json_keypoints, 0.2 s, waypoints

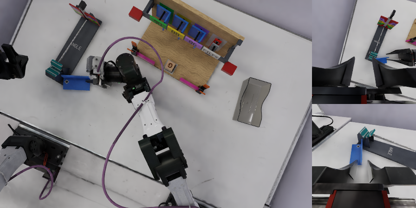R 309 235 32, -36 92 -14, 93 36 -3, 33. L 275 403 202, 74 20 -64, 26 -97 0, 60. Camera 288 -41 865, 3 1 -100, 39 -92 0
{"right": {"points": [352.3, 124.0, 48.8, 284.5, 225.3, 32.8, 334.2, 244.3, 31.1]}, "left": {"points": [185.7, 379.3, 278.5, 285.3, 364.5, 201.9, 264.5, 441.8, 201.8]}}

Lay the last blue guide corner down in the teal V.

{"right": {"points": [352.2, 124.0, 48.7, 284.1, 225.2, 32.9, 334.5, 244.4, 31.0]}, "left": {"points": [185.8, 379.3, 278.9, 285.3, 364.3, 202.2, 264.4, 442.0, 202.1]}}
